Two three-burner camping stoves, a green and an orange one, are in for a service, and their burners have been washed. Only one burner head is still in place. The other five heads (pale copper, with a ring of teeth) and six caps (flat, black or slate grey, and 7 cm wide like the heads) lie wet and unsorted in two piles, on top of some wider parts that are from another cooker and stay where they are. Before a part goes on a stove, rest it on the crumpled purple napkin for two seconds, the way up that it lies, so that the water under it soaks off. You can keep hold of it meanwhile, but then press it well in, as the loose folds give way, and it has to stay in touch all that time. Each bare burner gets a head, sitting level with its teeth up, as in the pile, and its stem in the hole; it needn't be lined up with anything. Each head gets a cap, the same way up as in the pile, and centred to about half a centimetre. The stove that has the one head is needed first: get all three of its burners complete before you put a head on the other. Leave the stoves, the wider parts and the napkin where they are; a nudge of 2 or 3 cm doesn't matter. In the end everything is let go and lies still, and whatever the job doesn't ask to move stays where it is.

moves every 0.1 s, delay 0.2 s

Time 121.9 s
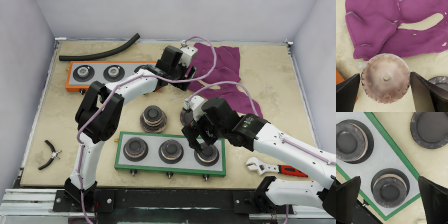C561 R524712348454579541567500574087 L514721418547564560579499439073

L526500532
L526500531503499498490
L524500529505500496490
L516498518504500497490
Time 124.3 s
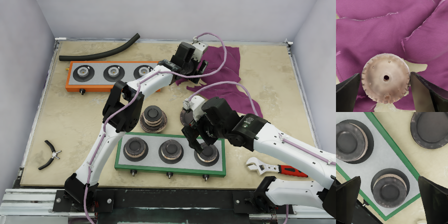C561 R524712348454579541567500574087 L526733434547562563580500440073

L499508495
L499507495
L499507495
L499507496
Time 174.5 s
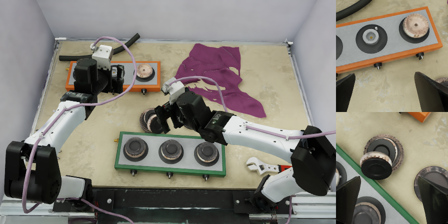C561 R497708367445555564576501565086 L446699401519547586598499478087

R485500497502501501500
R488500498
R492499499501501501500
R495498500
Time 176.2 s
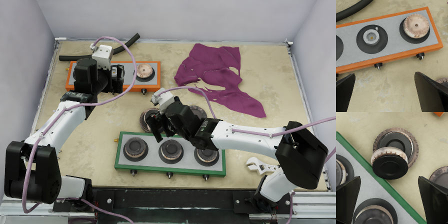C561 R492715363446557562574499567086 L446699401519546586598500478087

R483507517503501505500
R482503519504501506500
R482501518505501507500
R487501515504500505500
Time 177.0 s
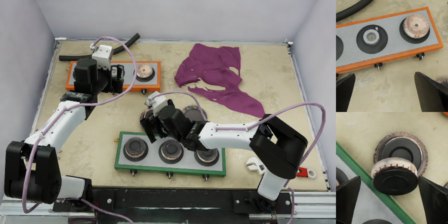C561 R486725367445555563575499566086 L446699401519546586598500478087

R499501506500500500500
R500503505
R501505504499500499500
R501505504
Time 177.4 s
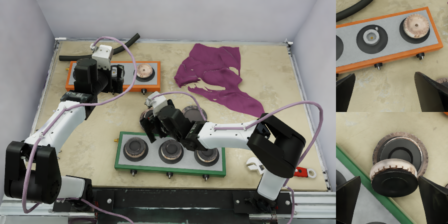C561 R486726367445556563575499566086 L446699401519546586598500478087

R501502505
R501500505
R501499504
R501498505
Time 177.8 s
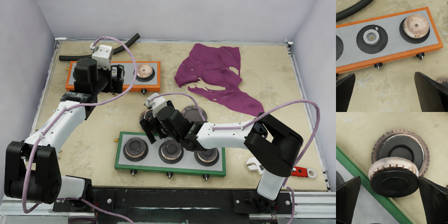C561 R486728367446557562575499566086 L446699401519546586598500478087

R501499504
R501499504
R501499504
R500499502
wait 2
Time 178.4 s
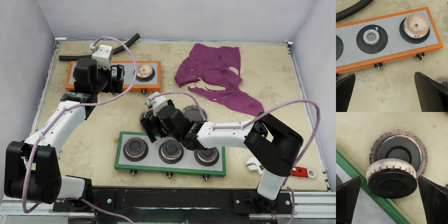C561 R486728368446556563576499566086 L446699401519546586598500478087

hold
R498499502
R497498503
R497498503
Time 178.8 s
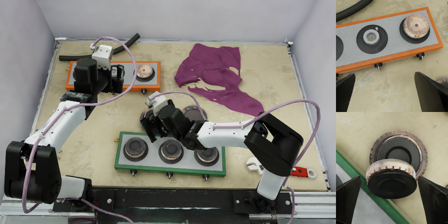C561 R486728368446557562575500566086 L446699401519546586598500478087

R497496503
R497494504501500500469
R497494504501500500469
R497494504501500500478
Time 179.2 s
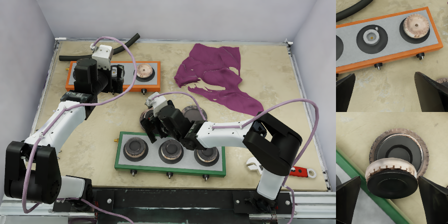C561 R486729368446557562575500566082 L446699401519546586598500478087

R496494503501500500485
R497494503501500500485
R497494502501500500485
R498494502
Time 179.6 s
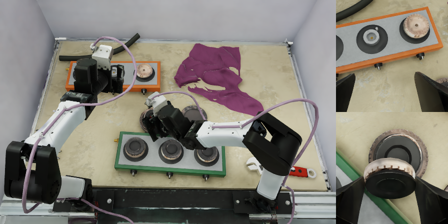C561 R486729369446557562575499566072 L446699401519546586598500478087

R498495501
R499496501
hold
hold
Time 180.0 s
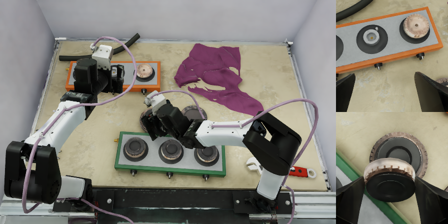C561 R485728369446557562575499566072 L446699401519546586598500478087

hold
R501499500500500500514
hold
hold
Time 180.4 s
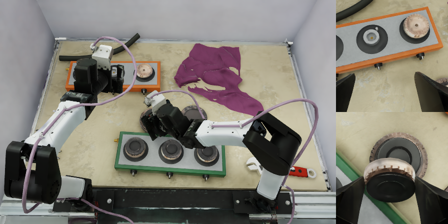C561 R485728369446557562575499566072 L446699401519546586598500478087

R500499500500500500489
R500499500500500500488
R500499499500500501491
R500501497
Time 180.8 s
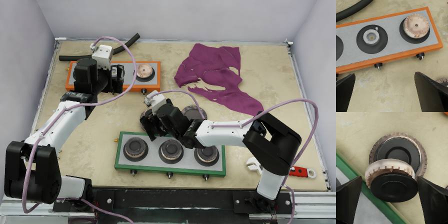C561 R486728370447557563575498566078 L446699401519546586598500478087

R499501497
R500501497
R500501498499500501514
R500501498499499501514
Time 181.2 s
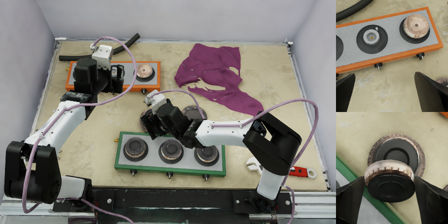C561 R486727370447557563576498565074 L446699401519546586598500478087

R500501498499500500511
hold
R502501500
R502501500
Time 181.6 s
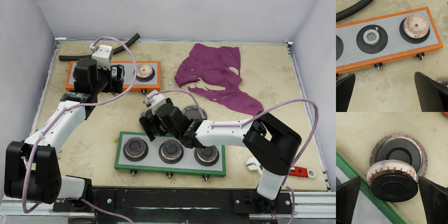C561 R485728369446557562575499567087 L446699401519546586598500478087

R502501500
hold
R502501500
hold
R502501500
R502501500
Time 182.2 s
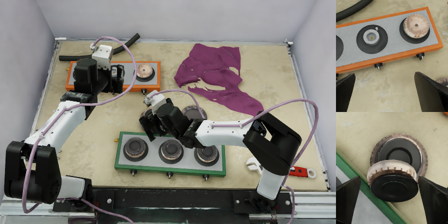C561 R485728369446557562575499566087 L446699401519546586598500478087

hold
R502501500
hold
hold
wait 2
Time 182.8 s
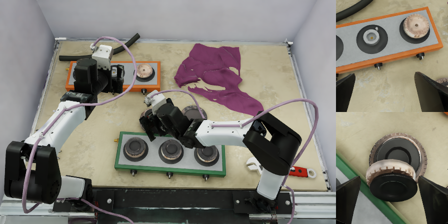C561 R485728369447557562575499566087 L446699401519546586598500478087

hold
R502495500
R503492500
R507489498
R509487497
R511490495
R512494495
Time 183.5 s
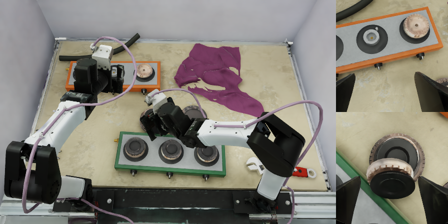C561 R486725369446557562575499566087 L446699401519546586598500478087

R510500497
R506504498
R503509501
R502512502
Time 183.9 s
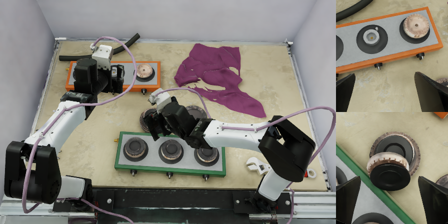C561 R489721367446556563575499566087 L446699401519546586598500478087

R501514502
R500515503
R498513505
R496514506
